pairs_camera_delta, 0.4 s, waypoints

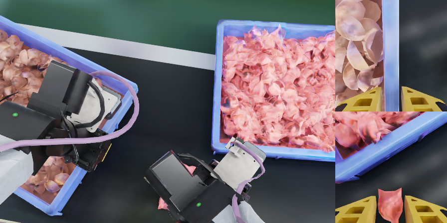R 113 118 749, 40 -20 90, 79 56 -23, 24. L -131 57 739, 22 15 97, 86 44 -26, 15. Camera 800, 0 -38 -93

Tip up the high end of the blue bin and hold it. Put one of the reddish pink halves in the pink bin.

R: position x=+10 y=-45 z=-56 rotation rx=-0.4 ry=+0.8 rz=+1.3 grip=-3 | L: position x=-9 y=-31 z=-39 rotation rx=-2.3 ry=+5.1 rz=-3.1 grip=-15
